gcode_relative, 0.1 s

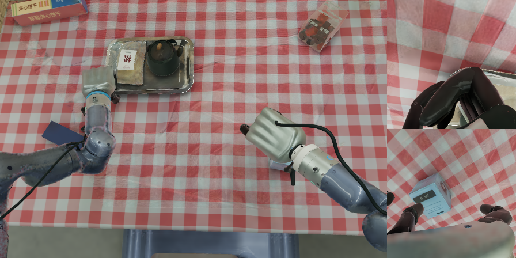R 345 -143 140, 14 -10 -98, 57 82 0, 86, tips 2 80 135, -9 153 144, -16 91 88, -32 91 75, -50 89 66. L 514 252 18, 10 -33 -94, 96 26 1, 17, tips 7 96 108, 28 115 137, 27 87 81, 43 82 71, 59 85 60. Camera 135 -27 873, 31 7 -95, 3 -100 -6

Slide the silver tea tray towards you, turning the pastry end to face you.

T1 G91 G1 X0.0 Y0.0 Z0.0 A0.0 B0.0 C0.0 S83.1
T2 G91 G1 X-8.9 Y-5.1 Z0.2 A0.1 B-0.1 C3.0 S10.7
